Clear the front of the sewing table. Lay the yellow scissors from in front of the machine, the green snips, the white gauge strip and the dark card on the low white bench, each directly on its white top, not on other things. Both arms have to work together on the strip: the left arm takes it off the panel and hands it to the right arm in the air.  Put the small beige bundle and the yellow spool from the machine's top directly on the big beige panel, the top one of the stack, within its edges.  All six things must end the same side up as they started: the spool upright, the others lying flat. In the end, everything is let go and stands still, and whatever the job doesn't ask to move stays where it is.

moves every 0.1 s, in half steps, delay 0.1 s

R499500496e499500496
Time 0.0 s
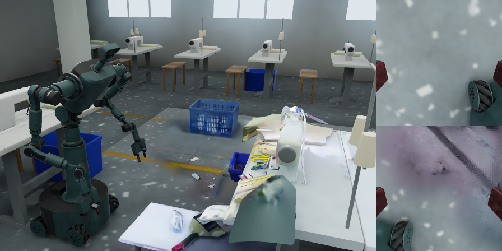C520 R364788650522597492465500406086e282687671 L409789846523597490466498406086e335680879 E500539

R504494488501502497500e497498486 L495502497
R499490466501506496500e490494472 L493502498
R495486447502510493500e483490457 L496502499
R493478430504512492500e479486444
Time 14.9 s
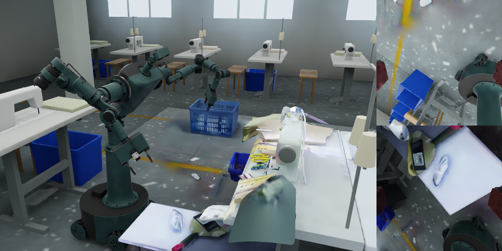C520 R449675590546588505420544460086e363561592 L534679847474591532513536408086e521598887 E505560

B519505497
B519505497
B518505498
B518505498
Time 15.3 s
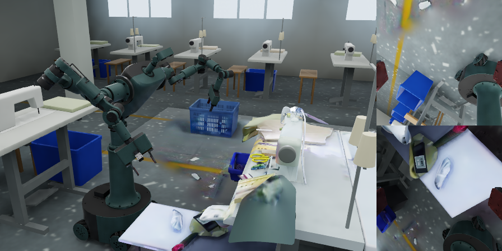C520 R453675589546588505419544461086e367561591 L540679845474591532513536408086e527598885 E505560

B518505497
B518504497
B518504497
B519504497
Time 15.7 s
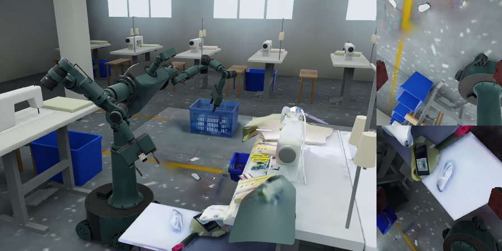C520 R457675587546588505419544461086e371561590 L545679843474591532512536408086e532598883 E505560

B519505497
B519505497
B519505497
B518505498
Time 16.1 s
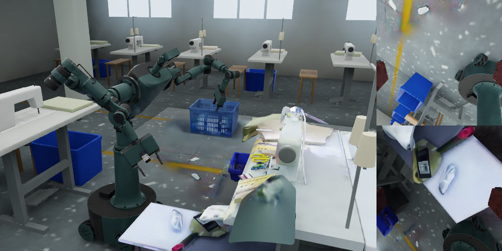C520 R461675586546588504419544462086e375561589 L551679841474591532512536408086e538598881 E505560

B518504498
B518504497
B518504497
B518505497
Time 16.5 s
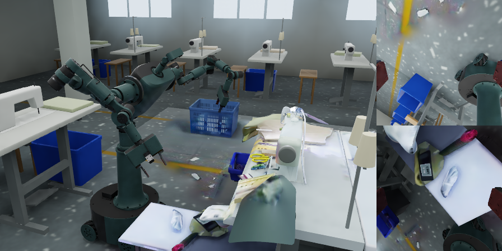C520 R465675584546588504419544462086e379561588 L556679839474591533511536407086e543598879 E505560

B518505497
B518505498
B519505498
B519504497
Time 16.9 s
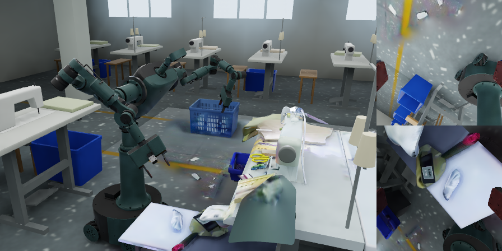C520 R469675583547588504419544463086e383561587 L561679837474591533511536407086e549598877 E505560

B519504497
B519504497
B518505497
B518505497
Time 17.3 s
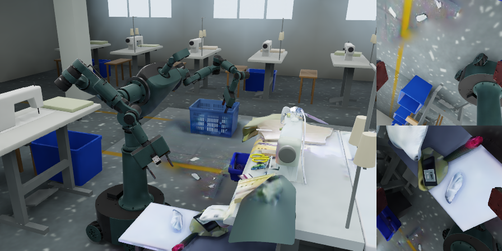C520 R473675581547588504418544463086e387561586 L567679834475591533510536407086e555598875 E505560

B518505497
B518505498
B518505498
B518505497
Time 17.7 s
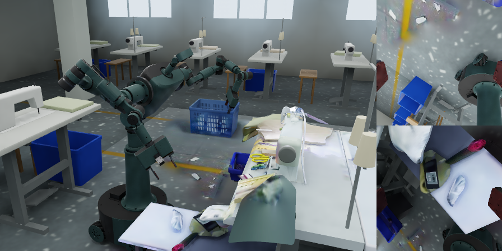C520 R477675579547588503418544464086e391561585 L572679832475591533510536407086e560598873 E505560

B519504497
B519504497
B519504497
B518505497
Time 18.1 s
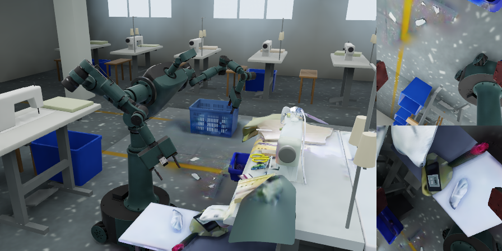C520 R481675578547588503418544464086e395561583 L577679830475591533509536407086e566598871 E505560

B518505497
B518505498
B518504498
B519504497
